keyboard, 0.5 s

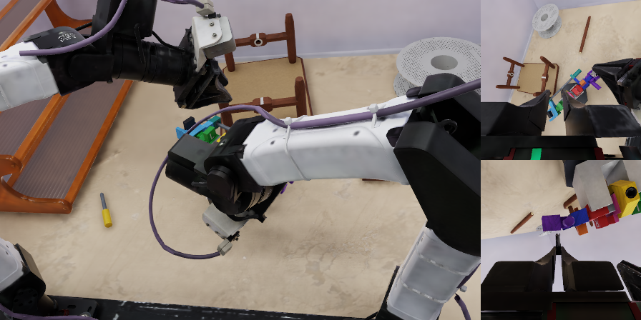R -13 536 488, 22 70 68, -71 -36 60, 9. L -95 439 574, 79 52 32, 14 35 -93, 29. Camera 701, -12 73 68, 99 16 0

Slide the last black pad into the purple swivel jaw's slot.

R> a1 x9
